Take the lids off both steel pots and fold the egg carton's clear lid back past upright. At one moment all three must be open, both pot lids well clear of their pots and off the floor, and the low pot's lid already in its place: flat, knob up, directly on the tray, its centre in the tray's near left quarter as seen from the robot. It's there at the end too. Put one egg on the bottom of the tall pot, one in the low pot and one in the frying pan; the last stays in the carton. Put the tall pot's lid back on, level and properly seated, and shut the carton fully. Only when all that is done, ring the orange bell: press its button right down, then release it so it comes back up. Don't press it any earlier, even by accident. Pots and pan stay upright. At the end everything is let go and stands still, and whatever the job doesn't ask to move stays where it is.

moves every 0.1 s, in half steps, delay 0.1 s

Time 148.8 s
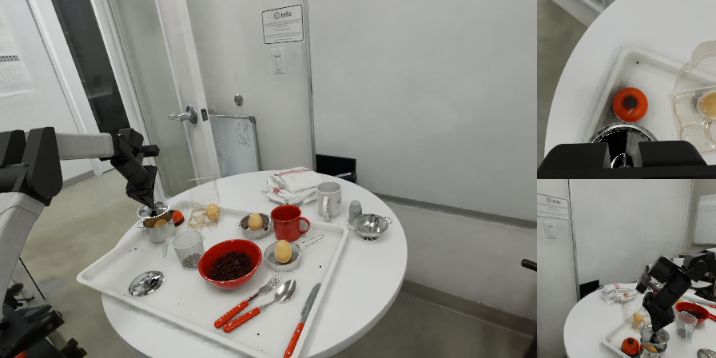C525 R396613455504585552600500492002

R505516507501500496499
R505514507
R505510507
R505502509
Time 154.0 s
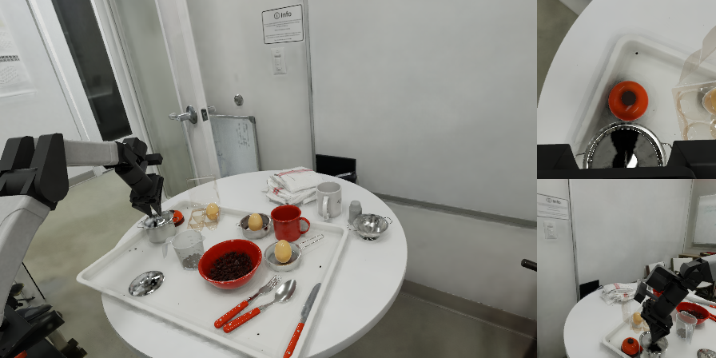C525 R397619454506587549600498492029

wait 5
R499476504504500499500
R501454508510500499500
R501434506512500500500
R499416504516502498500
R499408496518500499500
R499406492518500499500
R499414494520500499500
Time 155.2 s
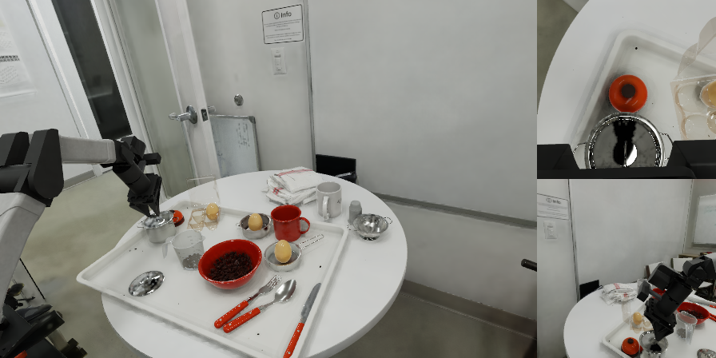C525 R397616450505587548600498492029

R496428499520500499500
R494442501518500499500
R497448510518500499500
R498446512518500499500
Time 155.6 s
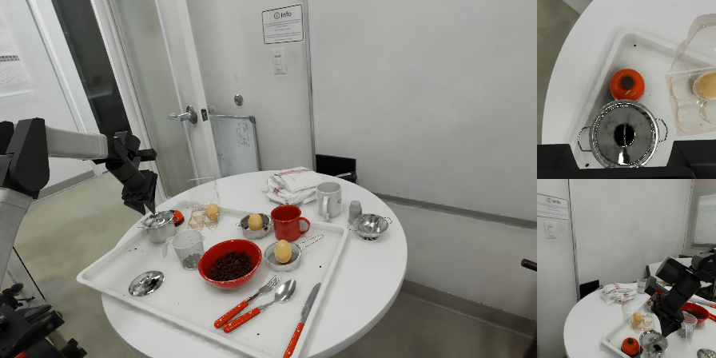C525 R396613446505587549600498492029

R501442510518500499500
R499438508518502499500
R499436508520500499500
R500440514520500499500
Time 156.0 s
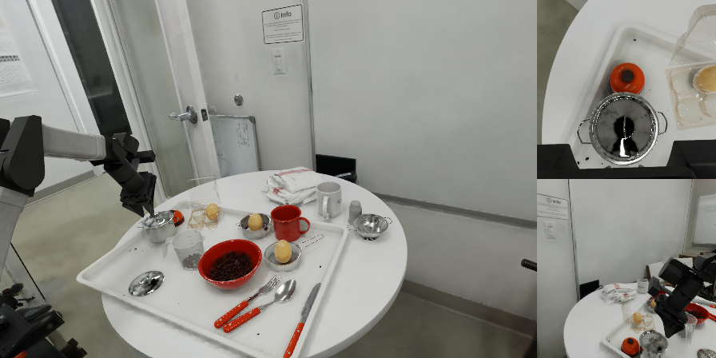C525 R396613444505587549600498492029

R499444518518502499500
R501446524518502499500
R501450522518500499500
R501450522518500499500
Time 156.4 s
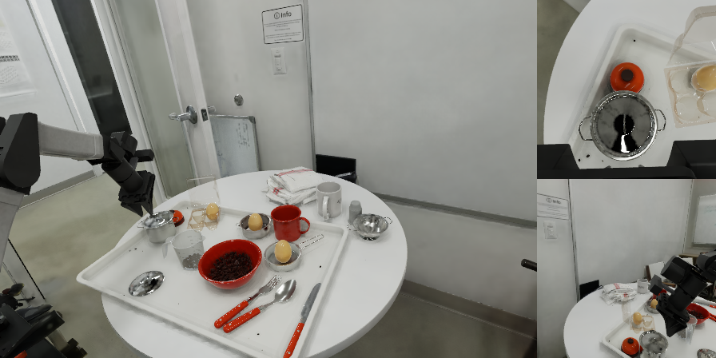C525 R396612443506587549600498492029

R501450522518502499500
R499452520516502498500
R500466516512500500500
R499486508
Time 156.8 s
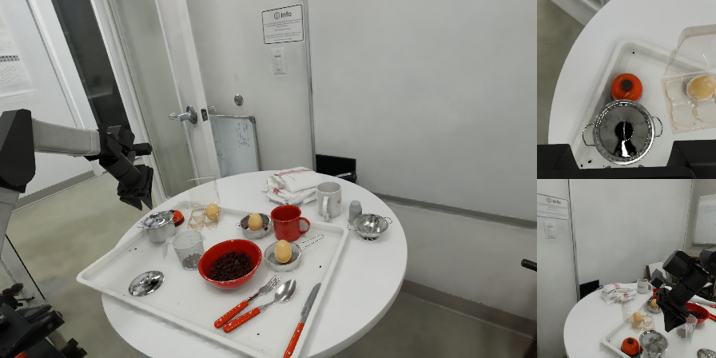C525 R396605446506582556600498492029

R498506498
R499514494
R499514492
R499512494
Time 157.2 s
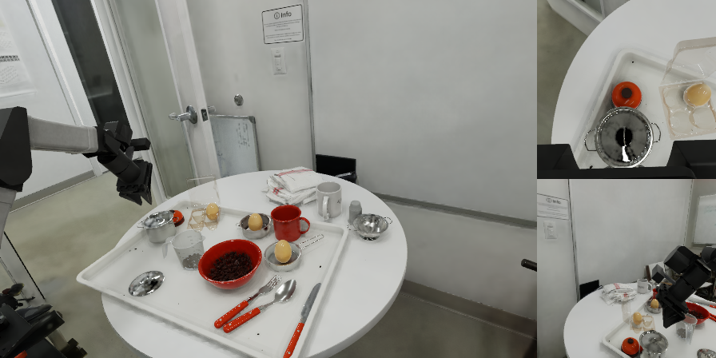C525 R396604447506582558600498492029

R499512494
R499510494
R499510494
R499510496
R499510496
R499510496
R499510496
R499510496
R499508496
R499510496
R499508496
R498508498
R498508498
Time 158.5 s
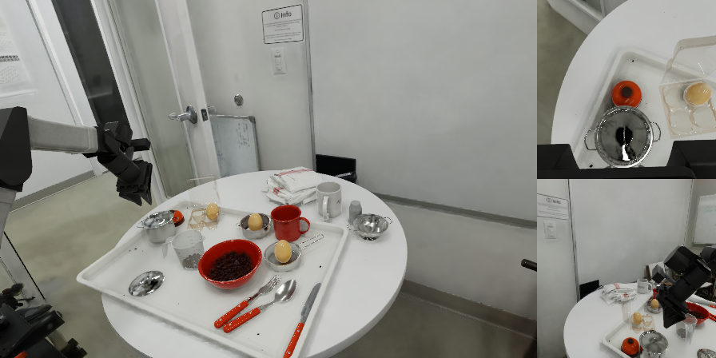C525 R396604446506582557600498492029

R498506498
R500506500
R505482505500502500500
R511460510
R528440530510510497495
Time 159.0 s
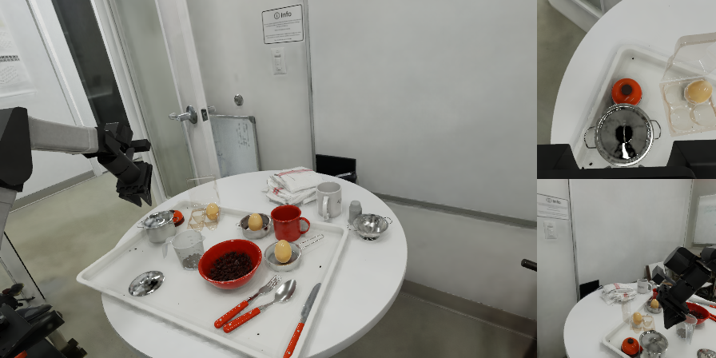C525 R396605446506583555600498492029

R545422555525516493495
R559432569536522491495
R574448575542528490500
R587454585548532489493
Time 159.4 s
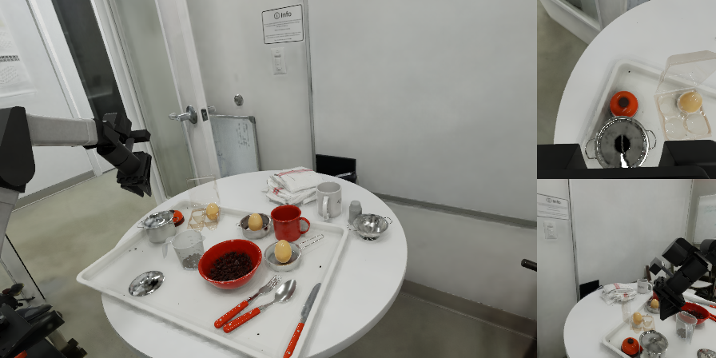C525 R398598451509579560599498488019

R592454594552534487500
R592454594555534485493
R588456593555534485500
R588450593555532485495
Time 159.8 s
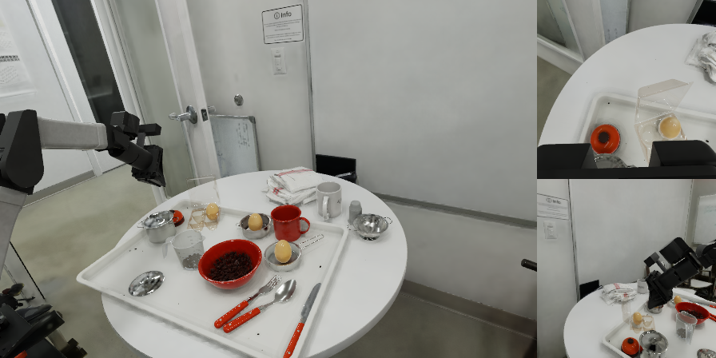C525 R410596462523565573596497472008

R590446592556534488500
R593440596556534488500
R592430596559532486500
R576424577550526487500
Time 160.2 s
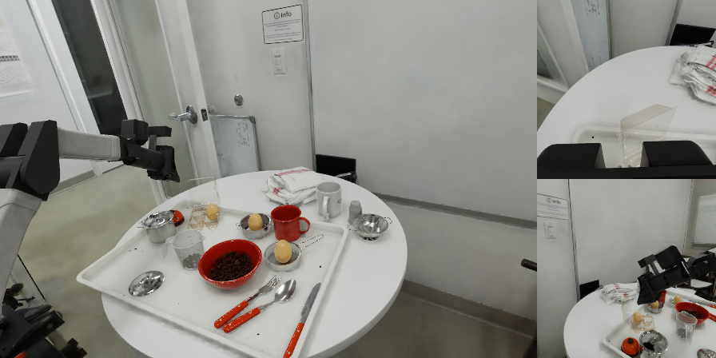C525 R419598473535551579592498460007

R561434567542520490494
R552444560535516493494
R548454559531514494500
R544466545525512495500
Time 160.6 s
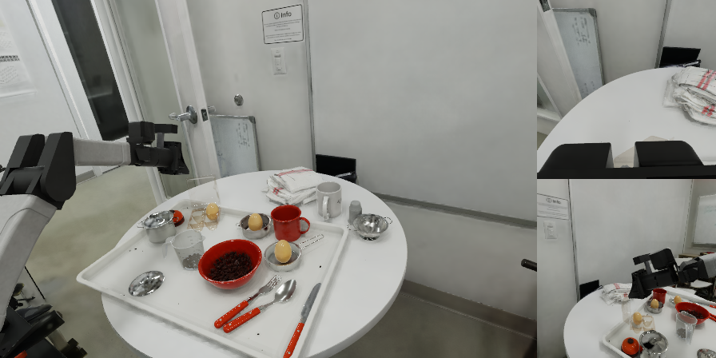C525 R423596481541541582589500455000

R542472534519512495500
R537472527517510496500
R533468527517508496500
R531470523515508496500
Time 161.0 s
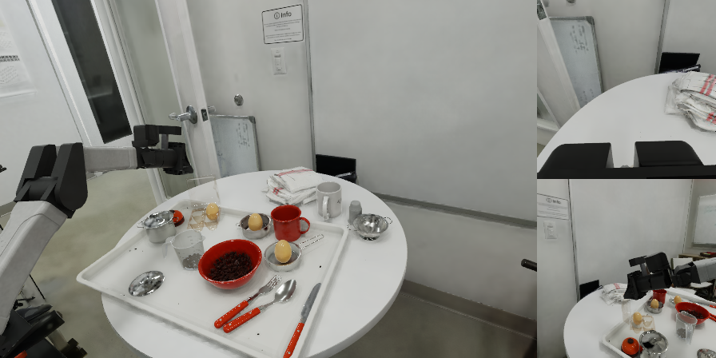C525 R425597486543537583588502453000

R529474520512508498500
R530478518510508497500
R528482514507506497500
R527484506504506499500
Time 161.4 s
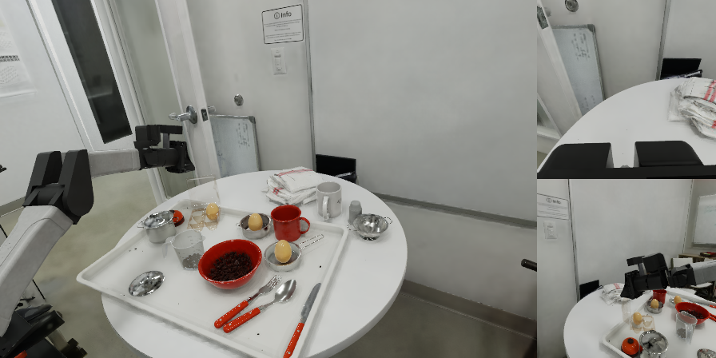C525 R426597489543533584588503453000

R526484500504506499500
R525482497504506499500
R527482498504506499500
R527482498504506499500
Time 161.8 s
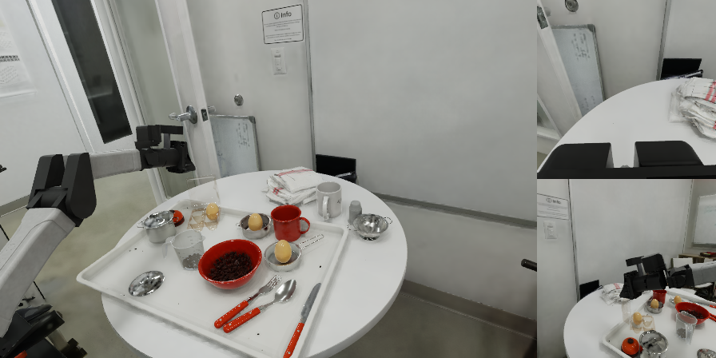C525 R426597490543534584588503453000

R522482499504506499500
R518482501504506499500
R508484503
R498494502
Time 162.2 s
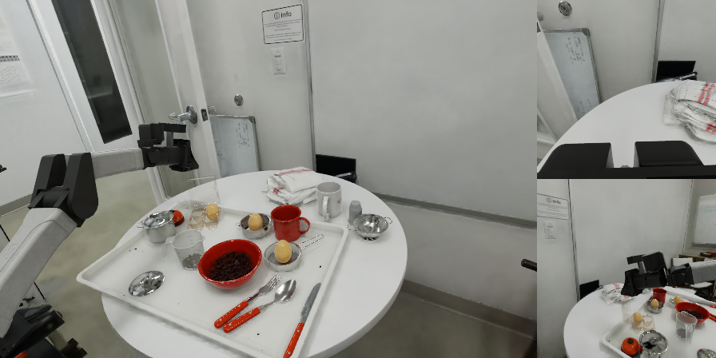C525 R430595489546532583587503451000

R494506501
R494512499
R494512499
R494510499
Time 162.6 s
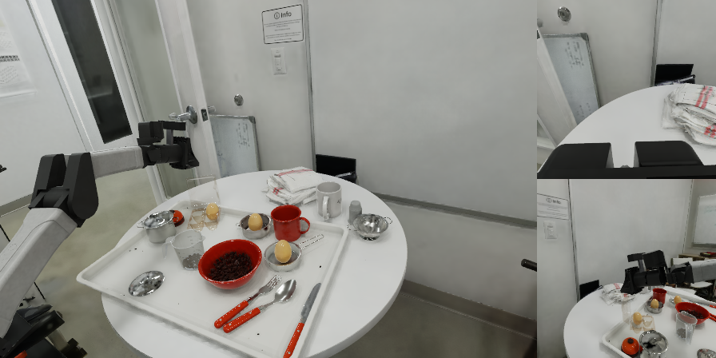C525 R430594490547531583587504450000

R496508499
R496508499
R498508498
R500506498
hold
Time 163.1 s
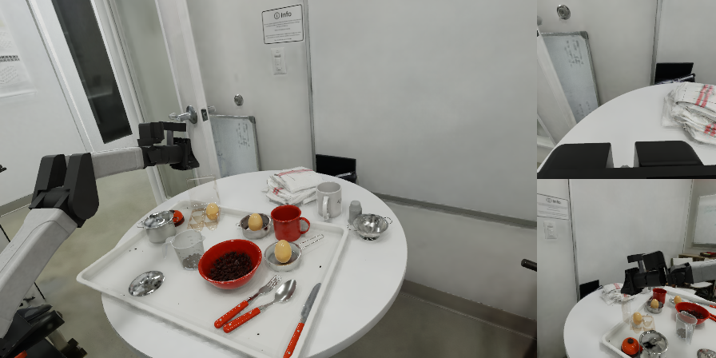C525 R430594489547531583587503450000

hold
hold
hold
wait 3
R498496502
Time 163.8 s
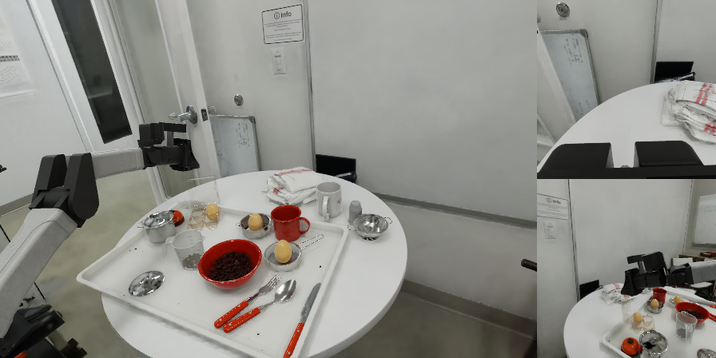C525 R430595489546532582587503450000

R498496502
R500494502
R503508494494498501500
R502524486487494504500
R497532481481496503500
R489536478479498503500
R496532469478512497500
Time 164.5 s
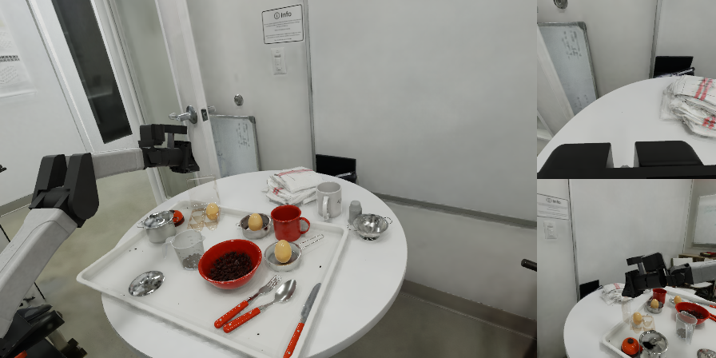C525 R430599487546538580587501450000

R501524464479522489500
R509514453478534481500
R503510448479538477500
R500510439475538476500
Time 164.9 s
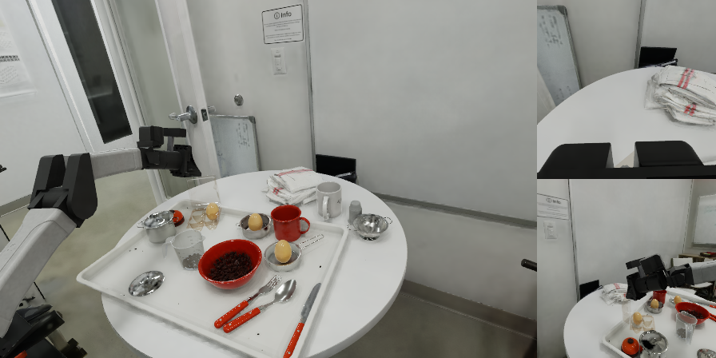C525 R431601482559540570579491439000

R503508434471540476500
R510508429469536477500
R516504428469532477500
R516510432468524483500
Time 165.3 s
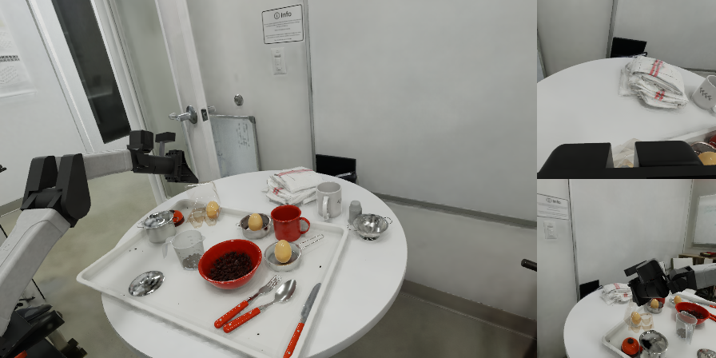C525 R431604473573542554566474430000

R515514434465518487500
R509514437465514491500
R506512440467512491500
R503488466486514486500
